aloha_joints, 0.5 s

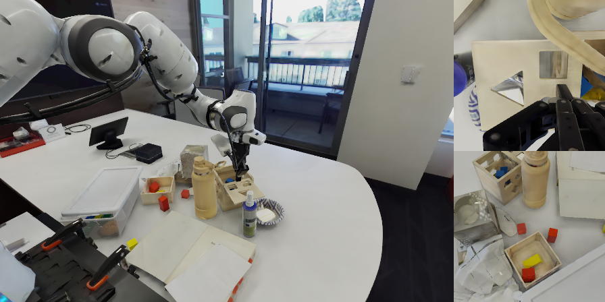R joints -19 55 2 -80 -2 132 24, 675 -202 159, -7 4 -100, 66 75 -2, 0. Camera 16 -546 658, 77 46 -45, 50 -86 -2
[-0.329, 0.962, 0.038, -1.398, -0.033, 2.296, 0.422, 0.00]

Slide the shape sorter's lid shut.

[-0.340, 0.993, 0.046, -1.402, -0.035, 2.349, 0.390, 0.00]
